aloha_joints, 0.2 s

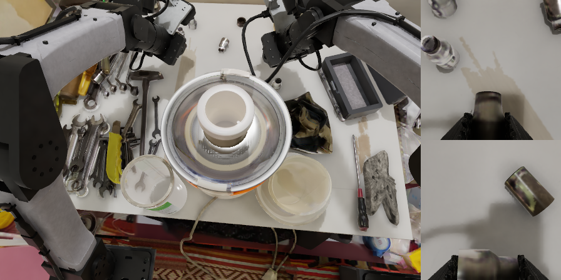R joints 30 138 122 -49 -2 5, 491 -22 61, 34 24 -91, 44 -90 -7, 36. L joints -8 119 86 -26 11 21, 501 207 62, 47 -27 -84, -53 -85 -2, 22. Camera 86 67 600, 32 7 -94, 9 -100 -4
[-0.137, 2.075, 1.504, -0.453, 0.199, 0.361, 0.23, 0.519, 2.416, 2.131, -0.859, -0.040, 0.082, 0.38]

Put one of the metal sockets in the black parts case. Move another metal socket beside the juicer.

[-0.170, 2.072, 1.523, -0.501, 0.317, 0.565, 0.17, 0.499, 2.367, 2.149, -0.923, 0.058, 0.323, 0.32]
